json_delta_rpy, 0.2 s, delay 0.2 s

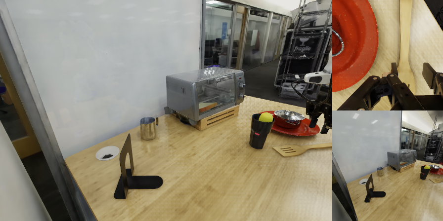R 353 -212 93, 0 0 -100, -83 56 0, 43. Camera 306 563 419, 71 -57 -41, -63 -77 -3

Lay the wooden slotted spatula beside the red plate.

{"arm": {"position": {"x": 0.0, "y": 0.4, "z": -0.1}, "rotation": {"roll": -0.2, "pitch": 0.0, "yaw": 0.1}, "grip": 0.50}}
